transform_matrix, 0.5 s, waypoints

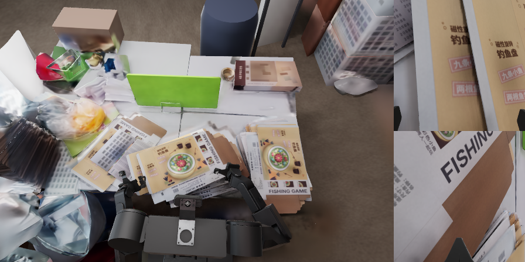R 434 -203 129, 73 13 -67, 68 -14 72, 0. L 320 319 114, 70 -14 -70, 24 -87 42, 99. Camera -101 -35 1410, 51 2 -86, 5 -100 1
right matrix: -0.005 0.681 0.732 0.434 0.982 -0.136 0.134 -0.203 0.191 0.719 -0.668 0.129; gripper: 0.000
left matrix: 0.669 0.242 0.702 0.320 0.464 -0.875 -0.140 0.319 0.581 0.420 -0.698 0.114; gripper: 0.099

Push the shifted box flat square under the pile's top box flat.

left matrix: 0.678 0.241 0.694 0.330 0.467 -0.871 -0.154 0.288 0.567 0.428 -0.703 0.104
